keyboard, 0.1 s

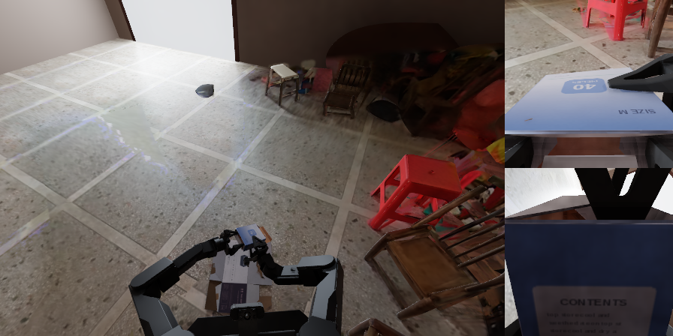R -15 1140 559, -50 0 86, 27 -95 16, 62. L -86 1106 556, 86 26 44, 46 0 -89, 73. Camera 1464, -1 71 70, 100 1 0

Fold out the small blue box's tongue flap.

R> a1 r1 x11 L> a2 f2 s1 x2
